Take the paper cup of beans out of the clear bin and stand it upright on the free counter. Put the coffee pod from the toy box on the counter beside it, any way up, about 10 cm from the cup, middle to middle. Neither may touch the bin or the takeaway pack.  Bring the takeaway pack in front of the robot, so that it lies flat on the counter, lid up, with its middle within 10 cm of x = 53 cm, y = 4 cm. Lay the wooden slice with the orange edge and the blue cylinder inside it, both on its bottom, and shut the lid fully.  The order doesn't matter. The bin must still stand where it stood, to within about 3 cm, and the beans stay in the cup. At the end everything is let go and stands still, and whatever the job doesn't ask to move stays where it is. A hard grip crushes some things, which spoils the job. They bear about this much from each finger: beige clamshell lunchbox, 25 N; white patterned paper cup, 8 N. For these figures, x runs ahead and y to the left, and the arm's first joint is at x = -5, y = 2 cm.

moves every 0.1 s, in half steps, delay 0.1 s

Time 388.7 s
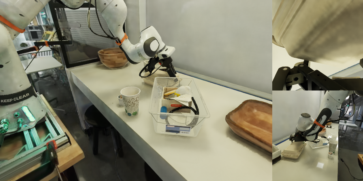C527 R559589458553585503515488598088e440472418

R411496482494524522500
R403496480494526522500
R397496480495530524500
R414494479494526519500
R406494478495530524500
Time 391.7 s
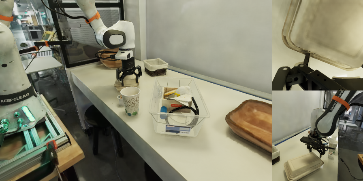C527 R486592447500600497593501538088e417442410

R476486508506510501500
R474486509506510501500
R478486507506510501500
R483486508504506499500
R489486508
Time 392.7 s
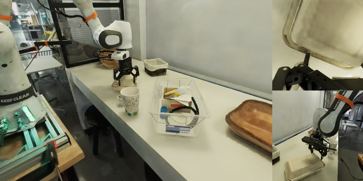C527 R482591447500600499595501532088e415440408

R498494504
hold
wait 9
R504484492
R506466485
R516452488501488504489
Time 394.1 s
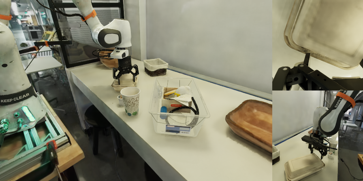C527 R482590448500600500595500532088e414439407

R521440492503476510489
R528444504505462516490
R536454515507454520500
R540470527508450521500
R542484536510448523500
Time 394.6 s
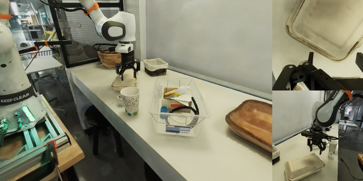C527 R486582448495600502589504545077e413438404

R543498540510448523500
R547508542511448524500
R548514544511448524500
R550516543514448525500
R551518544514448525500
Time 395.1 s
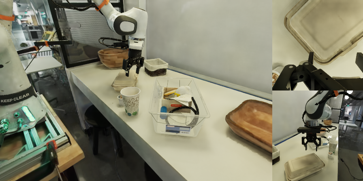C527 R491579455482598505571510570077e420442405

R551518544515450526500
R551520544518450527500
R549522546518450527500
R550524543520452527500
R548526541520454527500
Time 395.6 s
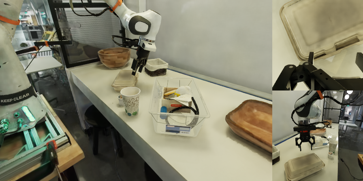C527 R497580462469595505549511587077e430451409

R540524530516466521500
R536524525516470521500
R531524522514472519500
R530520520514472519500
R528518514512476516500
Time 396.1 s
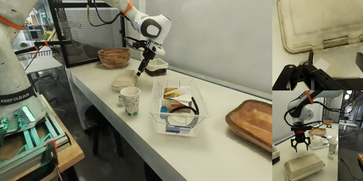C527 R502583468456590506527507596077e440465411

R526520508511480514500
R524522505510480513500
R520524503510480513500
R521524502510480513500
R518522497508484511500
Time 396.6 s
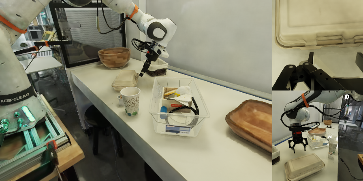C527 R504585472449586506516502599077e445475412

R517518492506488508500
R514514489502492506500
R512508486501494504500
R509506486500494503500
R508504484
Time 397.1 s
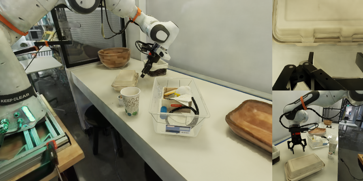C527 R505587473447584506512500599077e447480413

R506506485
R504506489
R502504493
hold
hold
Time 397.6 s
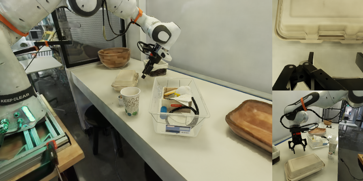C527 R506588471445584505510500600077e449483412

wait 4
R494518499
R492538499
R486556501
R481568502
R476560505
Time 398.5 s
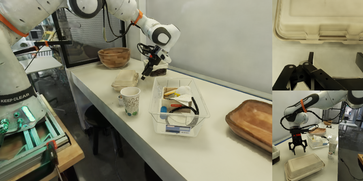C527 R505591471444583505509501600077e449484413

R470544507
R466522508
R463506508
R467484502
R472466499
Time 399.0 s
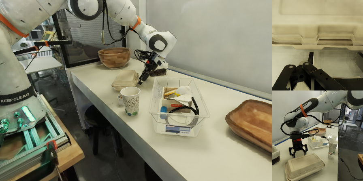C527 R500598472444583504509501600077e449486413

R476454498501502494500
R478450497501504492500
R474448499500504490500
R469444498499504488500
R462436499499504486500
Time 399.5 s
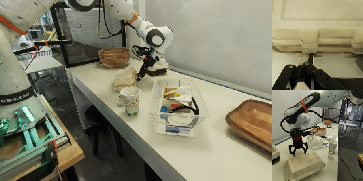C527 R497591472445584504508500600077e446477413

R457428500498504481500
R446418498497506472500
R436408495495506466500
R423406490494508459500
R412404486494506455500
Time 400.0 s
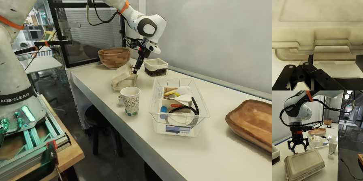C527 R492579475455589504507499600077e437461411

R400412483492508453500
R392420479494508452500
R398440477495508456500
R411458474498508464500
R431472474498508471500
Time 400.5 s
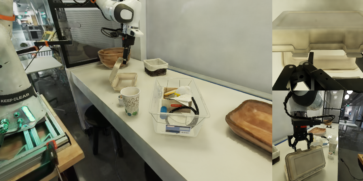C527 R478565477479598500506501600077e417441407

R449482476500508477500
R463486480501508482500
R470488487502508483500
R476488491504508485500
R475488494504508485500
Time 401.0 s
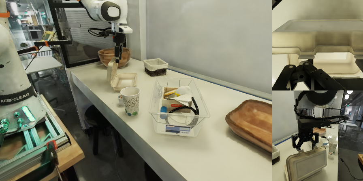C527 R469563475490599499507502600077e407434402

R475488494502506486500
R474486495502506486500
R479486496503506488500
R485488496504506492500
R491490494504506492500
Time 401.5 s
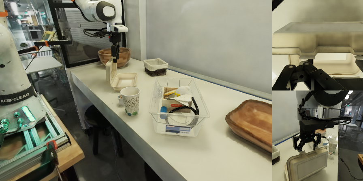C527 R466562475495600498507502600077e403433401

R495492494504508495500
R496492495504508495500
R496492498504506495500
R495492496504506495500
R495494496
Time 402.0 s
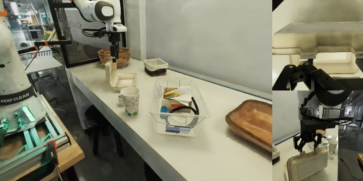C527 R465562475496600499508501600077e402432400

R498496497
hold
hold
R504502499
R504504502
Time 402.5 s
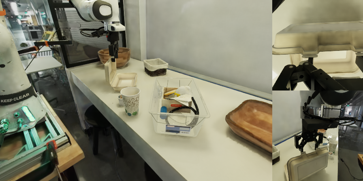C527 R465561475498600500510500599077e400431399

R502504503
R502504503
R502504503
R502504503
R502504503
R511484502
R518464501
R540454483500498500463
R553448460498498501463
R555452446498496504466
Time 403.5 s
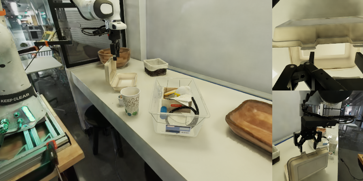C527 R468558475499600501511499599070e401431398

R558462431498496504476
R558472424499496506485
R557480420499496506495
R540484437499494506500
R539486438506494505500
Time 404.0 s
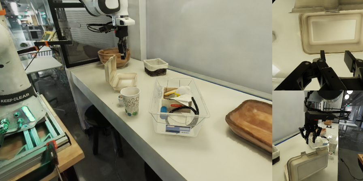C527 R481554463500600501512499599041e401430395

R539486438511494504500
R547486432516494505500
R538488444515494504500
R540490443518494501500
R540494443523494500500
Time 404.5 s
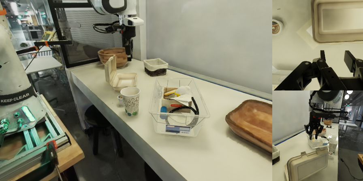C527 R490553451499600505511495599041e403430392

R546496435526494501500
R536494445520494500500
R540496443520494500500
R542498446522494499500
R550500440526494498500
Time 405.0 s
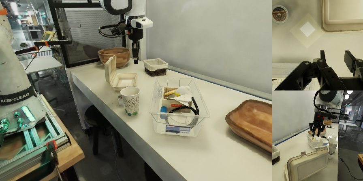C527 R499553440499599516509484598041e405430389

R543502450520496497500
R549506448520494497500
R553510450522494499500
R564510445523494498500
R556508455519494498500
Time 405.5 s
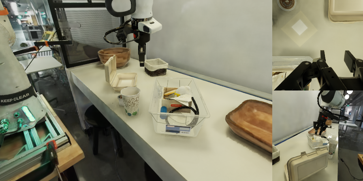C527 R507554429500596527508473596041e407431387

R560508453522494499500
R559508456523494500500
R564508449526492501500
R554506459521492502500
R558508457523492500500
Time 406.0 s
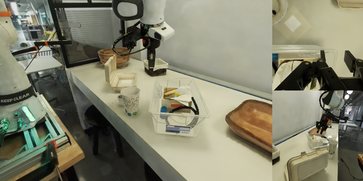C527 R517556417502593536507464593041e414434385

R560508457526492501500
R568510451527492500500
R558508461524492499500
R563514460524492499500
R567518462526492498500
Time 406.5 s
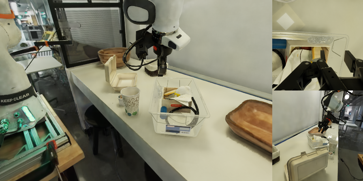C527 R526558406502589545505455589041e423438382

R575520456528492497500
R564516465523494498500
R552534489519494498500
R538544514516494498500
R530550533513494498500
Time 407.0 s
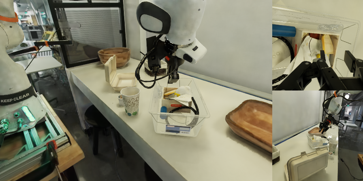C527 R535563398502585553505447585041e432445379

R526548535512494499500
R526536528510496497500
R525526524509498496500
R521520522509498496500
R518516521508498494500
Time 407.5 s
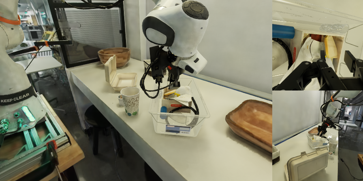C527 R536572401499584554504446584041e438450380

R518514521508498494500
R518514521508498494500
R518514521508498494500
R517516520508498494500
R516510518508500494500
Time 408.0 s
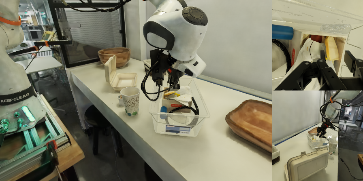C527 R536575403499584555504446584041e439452380

R516506515508500494500
R515500514508500494500
R517498512508498494500
R517498512508498494500
R514498512508498494500
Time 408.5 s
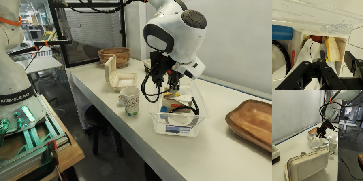C527 R537576404499584555504445584041e440453380

R512498509506498495500
R508500504
R506500501
hold
hold
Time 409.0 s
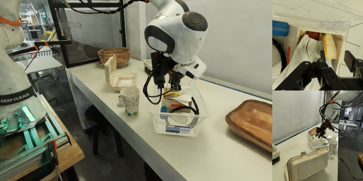C527 R538576405501582557502443582041e441454380

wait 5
R496512508
R495524516
R495536524
R495542526
R495540524
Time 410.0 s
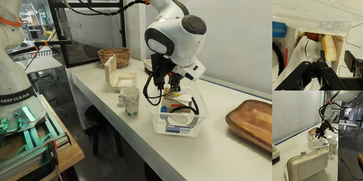C527 R538578407501581558502442581041e442455380

R497532520
R499526516
R500520513
R500514510
R500514510
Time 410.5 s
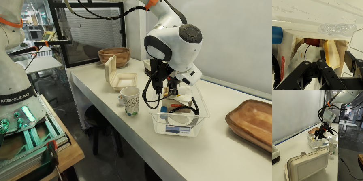C527 R538584411500581558502442581041e444457381

R501514512
R502518513
R503516510
R503512508
R504508505
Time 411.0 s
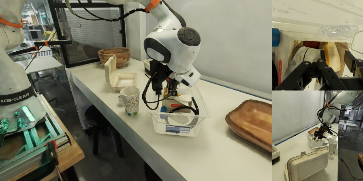C527 R537586412500581558502442581041e444458381

R502504503
R502504503
hold
hold
hold
